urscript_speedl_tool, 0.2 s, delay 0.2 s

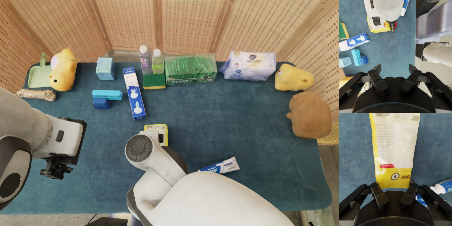R -50 787 84, 6 100 0, 100 -6 3, 73. L -263 533 85, -2 100 -3, -8 -3 -100, 85. Camera 831, 1 93 35, 100 -1 0

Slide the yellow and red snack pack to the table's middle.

speedl(in_tool([0.000, 0.000, 0.000, 0.00, 0.00, 0.00]), a=5) # right
rq_move(0) # right
speedl(in_tool([0.000, 0.000, 0.000, 0.00, 0.00, 0.00]), a=5) # left
rq_move(0) # left
